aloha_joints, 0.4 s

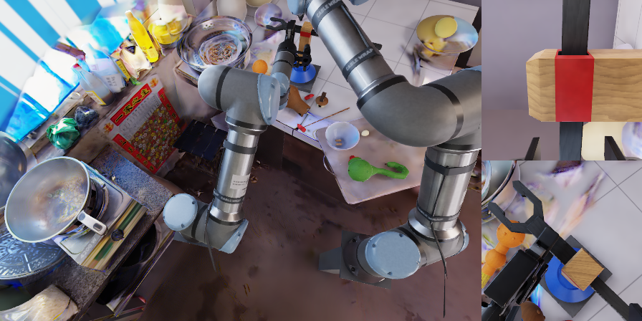R joints -58 -122 -53 -75 90 -2, 752 0 364, 29 19 -94, 54 -84 0, 88. L joints -100 -139 -91 50 98 89, 808 65 261, 100 -4 -1, -1 -1 -100, 56. Camera -108 3 973, 38 19 -91, 21 -97 -11
[-1.750, -2.425, -1.593, 0.871, 1.707, 1.552, 0.64, -1.013, -2.125, -0.921, -1.311, 1.577, -0.028, 1.00]

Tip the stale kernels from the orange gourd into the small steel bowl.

[-1.753, -2.396, -1.653, 0.902, 1.710, 1.552, 0.63, -1.013, -2.125, -0.921, -1.311, 1.577, -0.028, 1.00]
